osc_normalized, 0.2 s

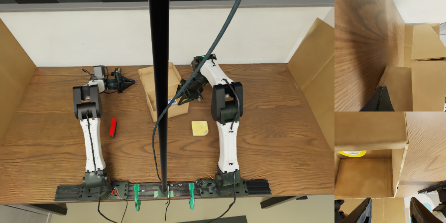R 391 -76 127, -21 62 -76, -95 -30 1, 36. L 571 165 66, 30 -93 -21, -1 -22 97, 0. Camera -190 -2 907, 55 -2 -83, -2 -100 1

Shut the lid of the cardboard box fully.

[0.000, 0.000, 0.000, 0.000, 0.000, 0.000, 0.20, 0.029, 0.000, -0.017, -0.036, 0.016, 0.003, 1.00]
